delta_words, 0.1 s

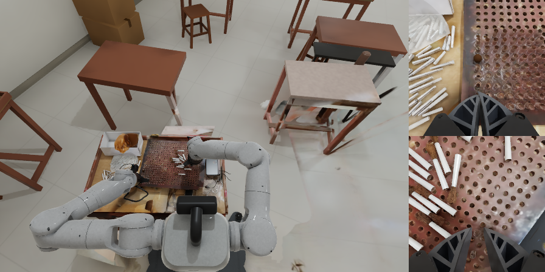R -30 1170 580, -8 98 15, 86 -1 52, 17. L -342 1176 484, 4 91 41, 100 -2 -7, 3. Camera 1255, 2 83 56, 100 -2 0

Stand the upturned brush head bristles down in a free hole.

R left 2 up 20 away 1 tipaway 1 tipleft 2 open 4 L left 1 up 18 away 3 tipaway 0 close 3
